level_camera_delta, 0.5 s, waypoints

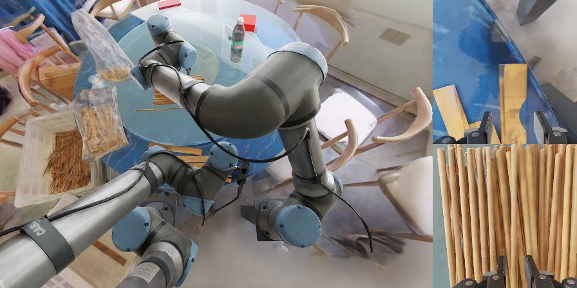R -200 684 562, 1 100 0, 6 0 -100, 22. L 12 709 117, 0 100 0, -25 0 -97, 46. Camera 763, -1 94 34, 100 1 0

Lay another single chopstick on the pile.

R555468465500500500501 L508539495500500500501
